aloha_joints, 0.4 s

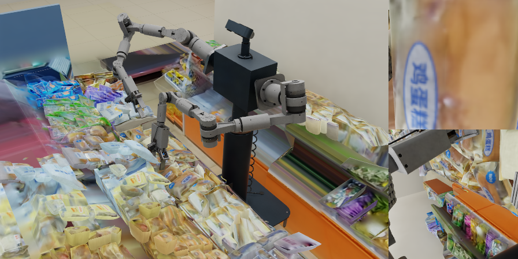R joints -52 23 35 -109 158 36 4, 409 -188 258, 4 91 -42, -14 -41 -90, 80. L joints -3 102 -13 -64 -73 95 -88, 469 34 103, 26 20 -95, 1 -98 -20, 81. Camera 1116 1302 1274, -46 -68 -56, -83 56 0
[-0.058, 1.779, -0.231, -1.114, -1.267, 1.664, -1.541, 1.00, -0.911, 0.405, 0.609, -1.900, 2.751, 0.635, 0.065, 0.99]

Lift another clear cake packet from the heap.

[-0.108, 1.707, -0.297, -1.271, -1.318, 1.668, -1.611, 1.00, -0.911, 0.405, 0.609, -1.900, 2.751, 0.635, 0.065, 1.00]
